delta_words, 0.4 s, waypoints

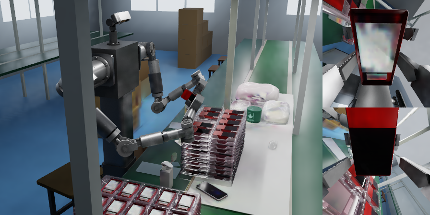R 199 623 1801, 25 -5 97, 44 -88 -16, 80. L 175 610 1830, -33 0 -95, 45 -88 -16, 59. Camera 978, 0 34 94, 100 0 0

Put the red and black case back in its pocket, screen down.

R left 15 down 2 near 40 tipaway 0 L right 23 down 20 near 4 tipaway 22 cw 7 tipright 15 close 40
